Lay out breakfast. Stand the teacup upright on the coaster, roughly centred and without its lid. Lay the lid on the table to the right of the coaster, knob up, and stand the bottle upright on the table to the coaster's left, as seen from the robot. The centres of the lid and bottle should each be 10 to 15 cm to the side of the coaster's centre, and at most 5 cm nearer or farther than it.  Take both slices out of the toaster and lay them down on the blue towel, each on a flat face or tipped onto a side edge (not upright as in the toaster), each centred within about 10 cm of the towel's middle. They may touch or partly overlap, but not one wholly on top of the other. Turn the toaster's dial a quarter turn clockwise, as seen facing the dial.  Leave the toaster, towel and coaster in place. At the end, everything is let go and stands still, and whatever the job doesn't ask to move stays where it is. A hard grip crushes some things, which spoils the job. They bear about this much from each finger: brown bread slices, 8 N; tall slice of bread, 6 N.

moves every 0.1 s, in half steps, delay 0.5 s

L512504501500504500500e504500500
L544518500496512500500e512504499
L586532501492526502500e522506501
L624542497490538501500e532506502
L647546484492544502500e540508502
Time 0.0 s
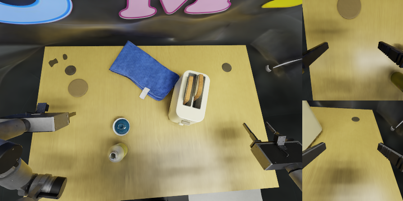C576 R622645262497561580600497506092e640625137 L420646270500595530600499504092e416631211

L656546470492546502500e544508500
L652542458492544502500e544506500
L635536453494540502500e540504500
L603528455496532502500e530504498
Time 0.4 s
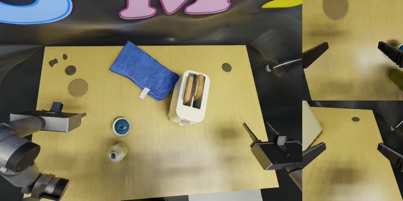C576 R622645262497561580600497506092e640625137 L437651271504596527599500485092e420631211

L562518469498518502500e518504497
L521508487e508502496
L502504496
L498504498
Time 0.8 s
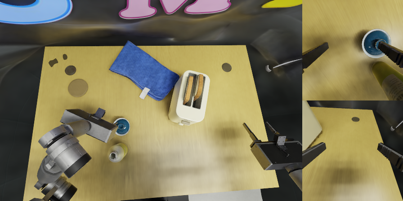C576 R622645262497561580600497506092e640625137 L471660262511598519587500451092e428632212

L498504500
L498504500
L498504498
hold
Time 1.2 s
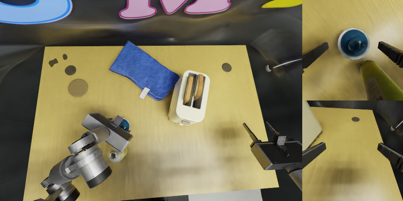C576 R622645262497561580600497506092e640625137 L476661259511598518584501445092e431632212

hold
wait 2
L502512498
L502522498
L502526498
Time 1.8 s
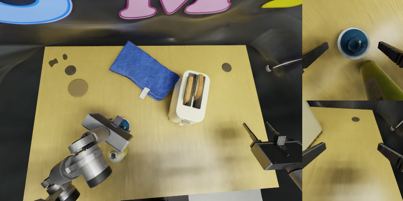C576 R622645262497561580600497506092e640625137 L476662259511598518584500446092e430633211

L500526498
L500516500
L500514500
L500518500e503510482
L500518498e505510480
L500516498
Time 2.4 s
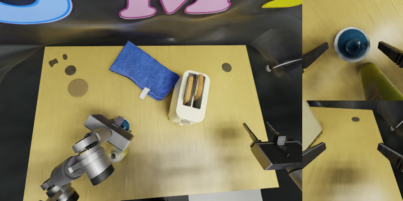C576 R622645262497561580600497506092e640625137 L477666259512598518585500447092e430634209

L500516500
L500516500
L500514500
L500512500
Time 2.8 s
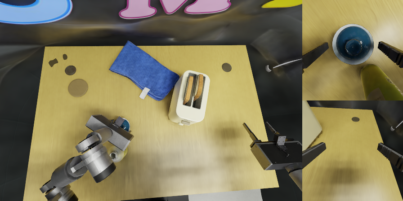C576 R622645262497561580600497506092e640625137 L476670259511598518585500447092e429635207

L500510500
L500506500500500500482
L500502500500500500482e508504492
L500500500500500500489e508504492
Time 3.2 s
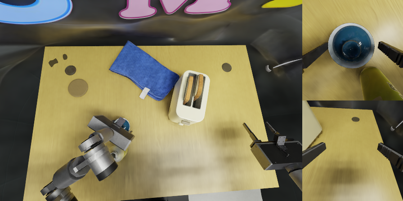C576 R622645262497561580600497506092e640625137 L477673259512598518585500447092e429636205

L500500500500500500492
L500502500500500500492
L500500500500500500492
L500490500
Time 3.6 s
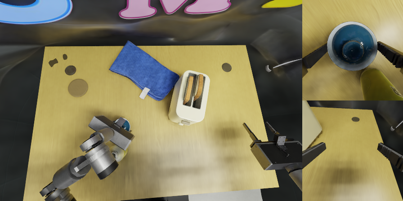C576 R622645262497561580600497506092e640625137 L477674259512598518584500446083e428637204

L500480500
L500476500
L502476502
L500486502
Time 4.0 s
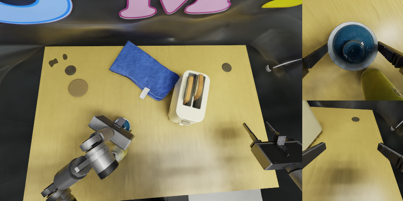C576 R622645262497561580600497506092e640625137 L477674259512598518585500447083e429637204

L500496500
hold
hold
hold
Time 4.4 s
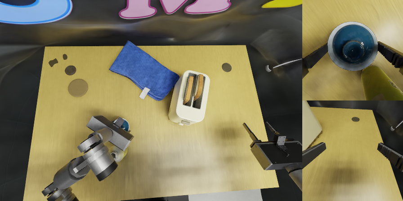C576 R622645262497561580600497506092e640625137 L476670259511598518584500446083e430636205

L491500516500496500490e500498506
L467504550502482504490e495492518
L431506592506466508490e490482532
L399504625506452508490e488474543
L370500639506442506490e487466553
L350494638506438504490e485460557
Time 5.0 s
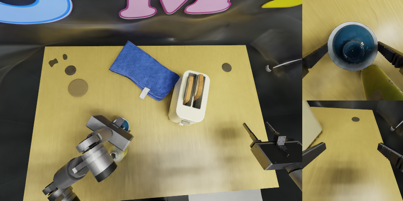C576 R622645262497561580600497506092e640625137 L476670259511598517585500447083e430635207

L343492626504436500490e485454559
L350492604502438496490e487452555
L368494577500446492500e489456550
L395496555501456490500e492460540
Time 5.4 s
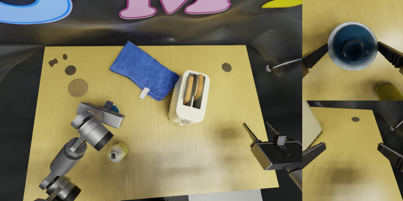C576 R622645262497561580600497506092e640625137 L457671283499598522597506478083e429630214

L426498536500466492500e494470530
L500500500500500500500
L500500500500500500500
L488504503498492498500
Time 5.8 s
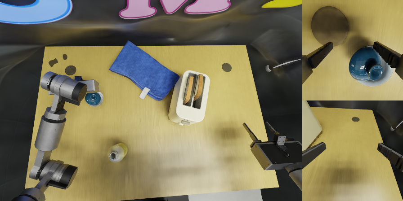C576 R622645262497561580600497506092e640625137 L425670305492597521597504522074e426622224

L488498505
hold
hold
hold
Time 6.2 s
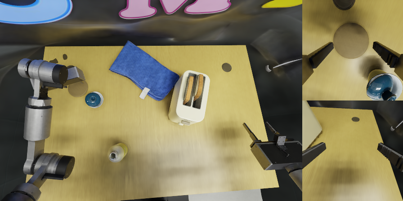C576 R622645262497561580600497506092e640625137 L419671308493598519595501533073e425618229

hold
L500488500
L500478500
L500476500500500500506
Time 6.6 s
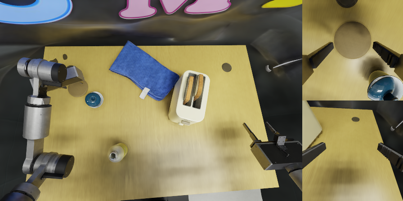C576 R622645262497561580600497506092e640625137 L416670309491598519593501536073e425618229

L500476500500500500506
L500476500500500500516
L500476502500500500513
L500486502500500500506
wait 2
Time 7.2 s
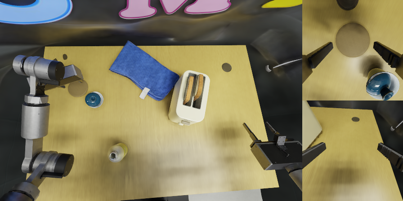C576 R622645262497561580600497506092e640625137 L416665309491598519593501537082e425616230

hold
L517502491500506500500e510510493
L558502469500516502500e535528476
L601502441500526502500e562544459
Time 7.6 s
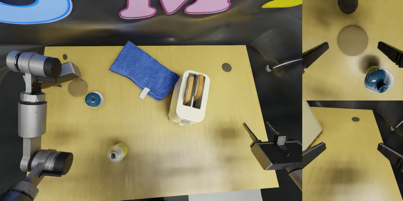C576 R622645262497561580600497506092e640625137 L416663309491598519593501537091e426616231

L620498422500530498500e579548448
L606494422500524496500e573538448
L569496444500514496500e550524465
L527500475498506498500e521508485
L506500494
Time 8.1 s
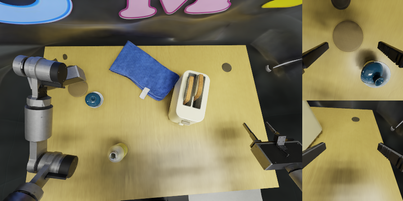C576 R622645262497561580600497506092e640625137 L427662303493597521597502526091e432620227

hold
hold
hold
L496512500
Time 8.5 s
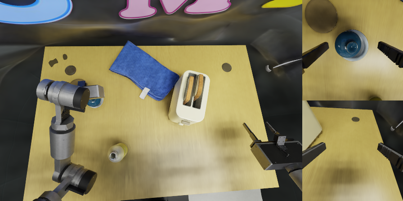C576 R622645262497561580600497506092e640625137 L443661292498598522599499513091e442626220

L494522498
L496526498
L496528498
L498516498
L500514498
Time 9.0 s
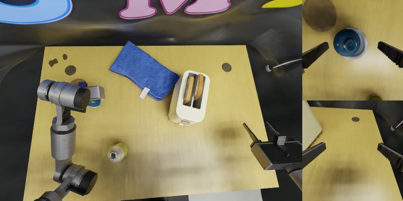C576 R622645262497561580600497506092e640625137 L443662292498598521599499513091e443626219

L500520500
L500518500
L500516500
L500516500
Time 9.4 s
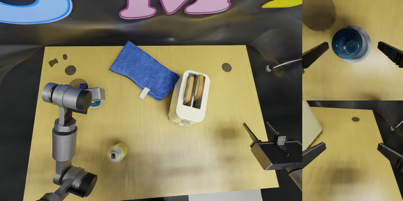C576 R622645262497561580600497506092e640625137 L442667292497598521599500513091e442628217

L500516500
L500514500
L500512500
L500512500
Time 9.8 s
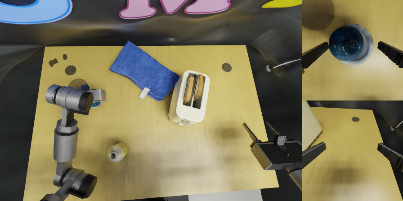C576 R622645262497561580600497506092e640625137 L442670292498598521599500513091e442629216

L498508498
L498502498500500500483
L500500500500500500483
L500500500500500500490
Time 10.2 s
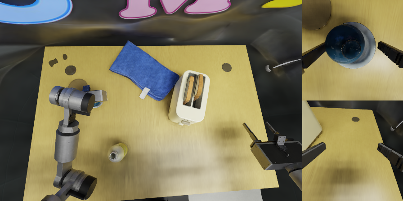C576 R622645262497561580600497506092e640625137 L442673292497598521599500513091e442629214

L500500500500500500492
L500500500500500500492
L500500500500500500492
L500490500
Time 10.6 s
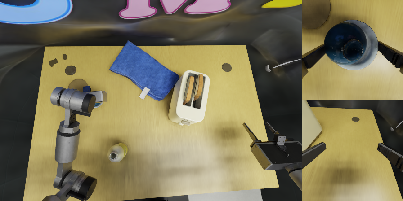C576 R622645262497561580600497506092e640625137 L442674292497598521599500513083e441630214

L500480500
L500478500
L500476502
L500486500
L500496500
hold
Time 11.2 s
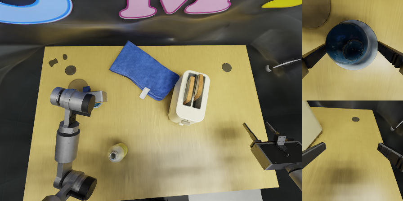C576 R622645262497561580600497506092e640625137 L442673291497598520599500513083e441630214

hold
L491500518500506500490e489494511
L467504554500522502490e464478536
L448504579502530500490e445464553
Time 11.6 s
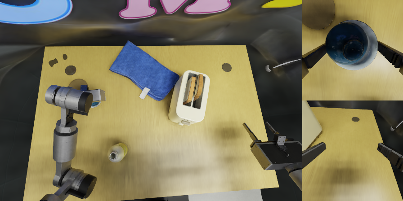C576 R622645262497561580600497506092e640625137 L441670291497598521599500514083e441628216

L452498566502520498490e454468544
L476496529500508498490e479482521
L496496508
hold
hold
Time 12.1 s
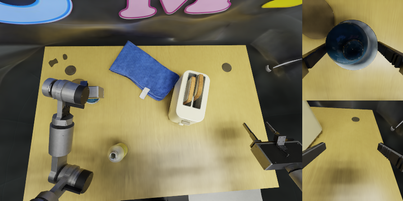C576 R622645262497561580600497506092e640625137 L436671300500598521600500500083e437626220

hold
L488500503
L478500507
L474500509
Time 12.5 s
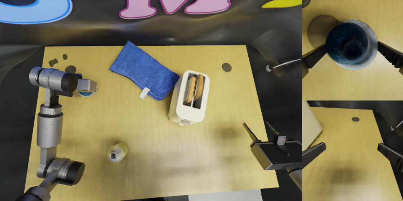C576 R622645262497561580600497506092e640625137 L432670304501598521600500496083e432622225

L473500511
L476500509
L476498509
L474500509
L474500509
L476498509
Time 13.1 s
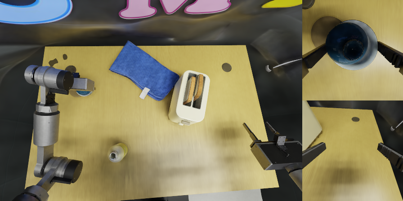C576 R622645262497561580600497506092e640625137 L429670306501598521600499496083e430621226

L475498511
L473500511
L474500509
L486500505
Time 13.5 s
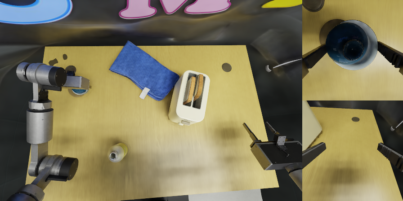C576 R622645262497561580600497506092e640625137 L423670307501598521600499496083e427620227

L490504503
L486510505
L490508503
L496508502
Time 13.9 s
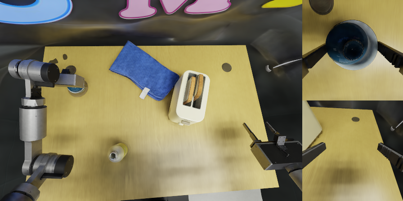C576 R622645262497561580600497506092e640625137 L418670309501598521600499496083e424618228

L500512500
L500508500500500500514
L500502500500500500510
L500500500500500500506
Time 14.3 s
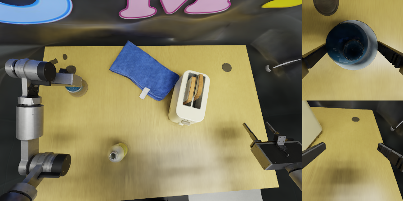C576 R622645262497561580600497506092e640625137 L416672310501598521600499496083e422618228

hold
hold
hold
L500488500
